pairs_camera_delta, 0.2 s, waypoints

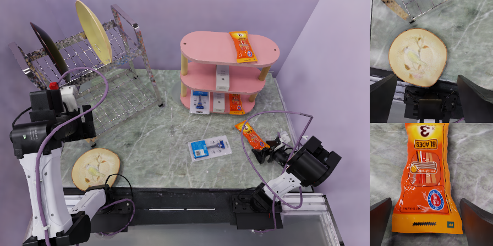R 362 110 1018, -50 -58 64, 86 -41 30, 86. L -342 29 706, -13 -13 98, 98 -14 11, 77. Camera 941, 2 -52 -85

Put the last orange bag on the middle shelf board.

R: position x=-1 y=+1 z=+0 rotation rx=+0.1 ry=+0.0 rz=-0.2 grip=+1 | L: position x=+0 y=+0 z=+0 rotation rx=-0.1 ry=+0.1 rz=+0.0 grip=+1
